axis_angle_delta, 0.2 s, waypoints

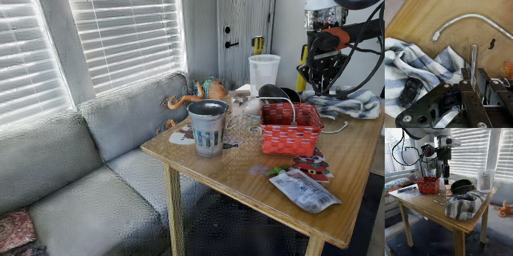R 424 -64 98, -8 -15 -99, 54 82 -17, 18. Camera 143 596 346, 71 -52 -48, -62 -78 -7

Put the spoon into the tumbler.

position: 0.0 0.3 -1.5; rotation: 0.97 0.13 0.20 2.1; gripper: 1.8
